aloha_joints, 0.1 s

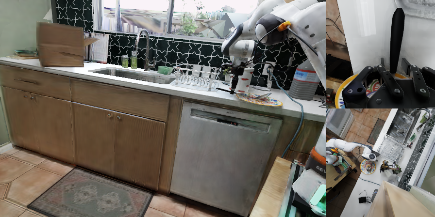R joints -2 39 -52 -91 33 114 99, 462 503 26, 0 1 -100, 94 34 0, 46. Camera -715 113 286, 73 59 -35, 66 -75 10
[-0.032, 0.675, -0.905, -1.591, 0.574, 1.996, 1.720, 0.52]

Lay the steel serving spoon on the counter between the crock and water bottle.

[-0.034, 0.682, -0.904, -1.587, 0.567, 1.996, 1.718, 0.52]
